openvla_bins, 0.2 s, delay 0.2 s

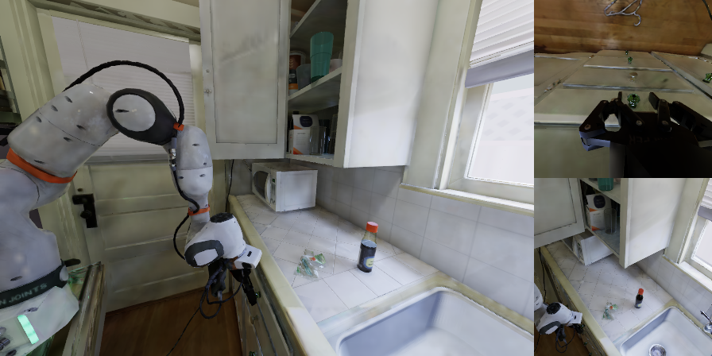R -61 439 634, 24 92 30, -39 -19 90, 64. Camera 415, 1 -98 -19

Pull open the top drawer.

129 131 129 128 128 128 174
